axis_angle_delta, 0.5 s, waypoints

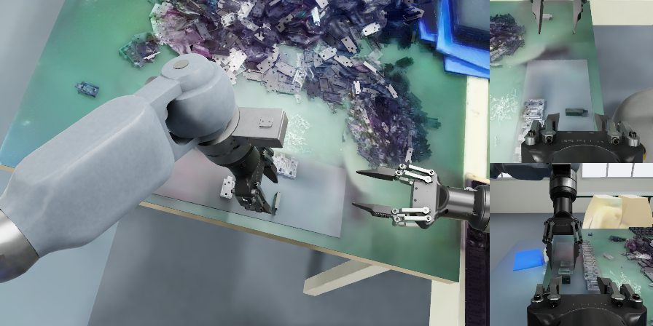R 394 -213 94, 28 90 -34, 96 -29 0, 53. L 400 -79 40, -17 -55 -82, -96 29 0, 53. Camera 152 201 864, 33 -26 -90, -9 -96 25

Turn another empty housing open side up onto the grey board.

right position: 0.0 -0.5 0.1; rotation: -0.90 0.18 -0.39 0.6; gripper: 5.4
left position: -0.1 -0.6 -0.7; rotation: 0.96 0.01 -0.28 0.6; gripper: 5.4
